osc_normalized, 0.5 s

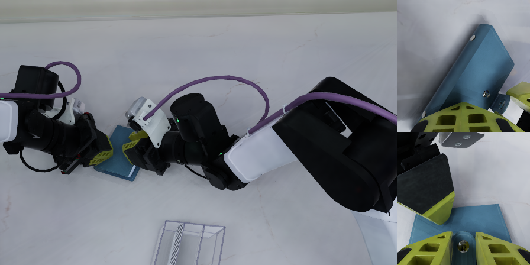R 354 114 41, 38 83 -41, 90 -43 -4, 20. L 345 159 26, 23 -59 -77, 31 -71 63, 0. Camera -98 -5 710, 58 -2 -82, -3 -100 0

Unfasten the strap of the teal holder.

[0.001, -0.043, 0.007, -0.087, 0.031, 0.024, -0.05, -0.028, -0.021, 0.180, -0.016, -0.029, 0.090, 1.00]
